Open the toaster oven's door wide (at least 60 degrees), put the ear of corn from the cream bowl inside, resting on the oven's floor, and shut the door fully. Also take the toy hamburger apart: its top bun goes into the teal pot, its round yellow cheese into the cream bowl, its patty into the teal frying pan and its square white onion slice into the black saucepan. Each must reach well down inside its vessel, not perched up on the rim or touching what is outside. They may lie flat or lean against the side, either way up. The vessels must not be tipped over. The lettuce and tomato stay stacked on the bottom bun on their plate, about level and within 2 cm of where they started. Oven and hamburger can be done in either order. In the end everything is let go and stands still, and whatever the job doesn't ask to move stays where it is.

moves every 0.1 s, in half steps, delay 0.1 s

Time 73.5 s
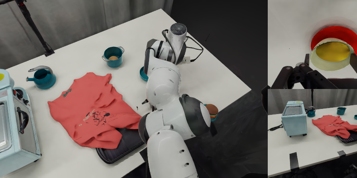C559 R560710431512594532401514498076e530626295

R489488507
R496492502
hold
R504502494
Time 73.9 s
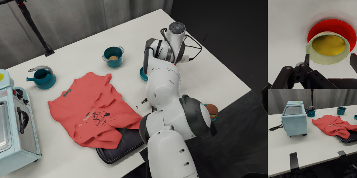C559 R558708433512593534401513498076e530627295

R504502494
R503472490
R501442488
R499398482498500498508
R498362474496500498508
R496388468494498500506
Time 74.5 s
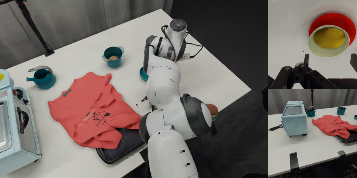C559 R559701435512593536401514498081e530624295

R493428461490498499500
R497472460490498499500
R502498464490498497500
R502506468490496497500
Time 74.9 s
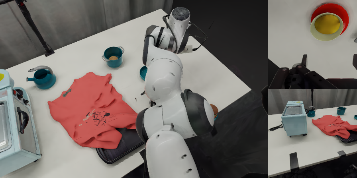C559 R558690434512593536401513499084e527616294

R504500472492496497500
R504494476494498498500
R503494480
R505498484
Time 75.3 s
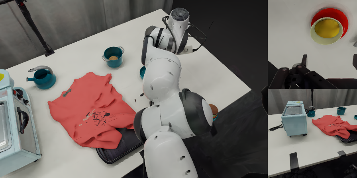C559 R557690432512593535401514497084e526614293

R505502490
R504504496
R502504500
R500504504
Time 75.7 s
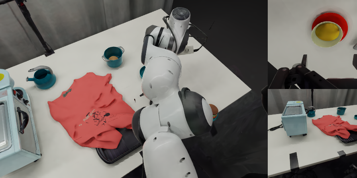C559 R558690430512594533401514497084e525612293

R498502504
R498500506
R498500506
R500500504
R500500504
R500500504
R500500504
R500500504
R512502495498504500500e504502500
R544506469494518504500e504488498
R591512426484540507500e505468492
R641514369475564510500e505446486
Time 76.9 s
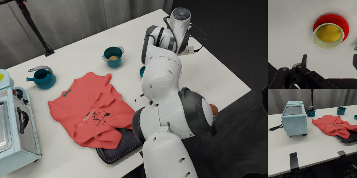C559 R560690428513594531401514500084e525611293

R670510315469586516500e504420476
R678502265467602522500e500400466
R616496315477576521500e496414470
R596494292478582523500e492408463
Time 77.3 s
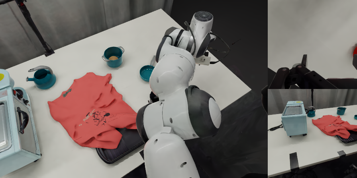C559 R588693405518598510408513536084e527605291

R571496268476592525500e489406457
R563500238474602526500e489402451
R543498240476600528500e493404449
R515496278482586527500e495414452
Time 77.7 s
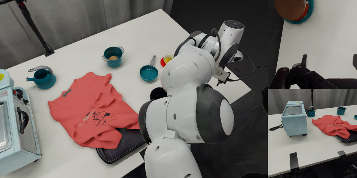C559 R605693372509599490431514571084e528595287

R488496343489564521500e495432460
R474494414497540514500e492452469
R468494466501522508500
R470494492504512504500
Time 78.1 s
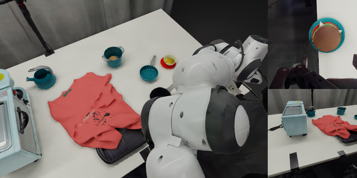C559 R608693347496598481453515587084e528587283

R476492500504510502500
R484492503504508502500
R490490503506508502500
R494490504506506502500
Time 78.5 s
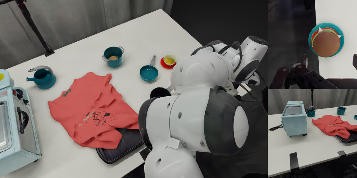C559 R606694347495598480455515588084e527586282

R496492504506504502500
R498496504
hold
R500504502
